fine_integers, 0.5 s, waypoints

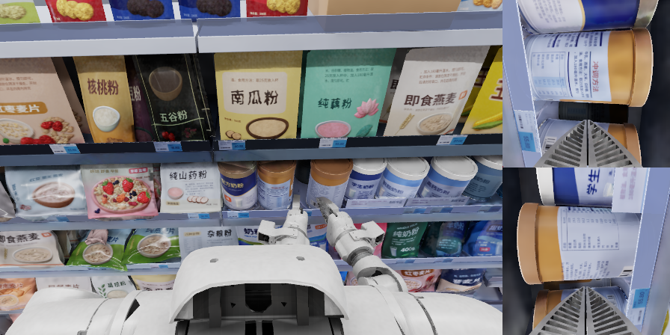R 520 -210 111, 96 21 -17, -17 -3 -98, 0. L 530 -135 114, 96 -20 -17, 17 -3 98, 0. Camera -104 2 795, 76 1 -65, -1 -100 -2
52028,-20968,11066,-14378,11649,-9719,0,52989,-13455,11373,14354,11720,9818,0

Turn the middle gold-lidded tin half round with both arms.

52211,-18791,11209,-14356,11701,-9816,0,52475,-10616,11253,14248,11870,9951,0
